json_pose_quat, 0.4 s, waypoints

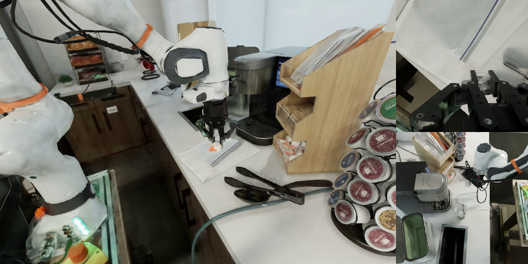R 461 -78 402, -1 -2 -100, 73 -68 1, 22. Camera 199 -551 762, 34 80 -49, 90 -43 -10
{"arm": {"position": [0.461, -0.078, 0.402], "rotation": [0.009, 0.917, 0.400, -0.010], "gripper": 0.022}}

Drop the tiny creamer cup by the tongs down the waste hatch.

{"arm": {"position": [0.450, 0.102, 0.412], "rotation": [-0.001, 0.846, 0.534, 0.000], "gripper": 0.000}}
